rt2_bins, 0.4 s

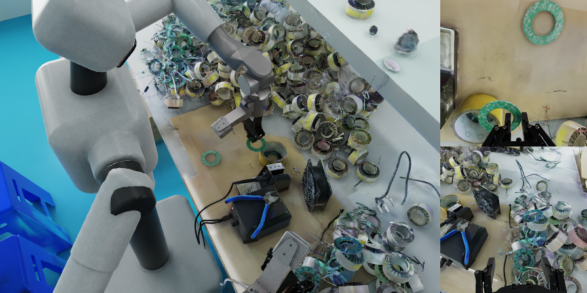R 263 -443 257, 76 30 -58, 37 -93 0, 70. L 416 18 74, 2 4 -100, -18 98 4, 15. Camera 18 -611 1018, 25 54 -80, 91 -41 0

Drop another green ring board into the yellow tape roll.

0 128 128 128 128 128 128 0 157 106 122 129 127 129 221
